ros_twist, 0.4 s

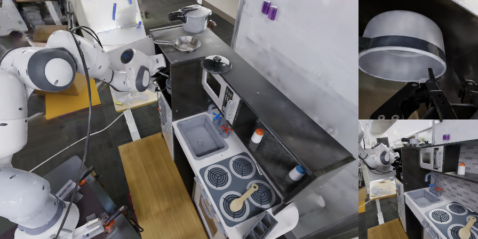R 790 220 141, 71 7 -70, -10 99 0, 31. Camera 189 -473 816, 46 47 -75, 71 -70 0

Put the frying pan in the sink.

twist: {linear: {x: -0.078, y: -0.010, z: 0.037}, angular: {x: 0.00, y: -0.05, z: 0.01}}
gripper: {position: 0.031}
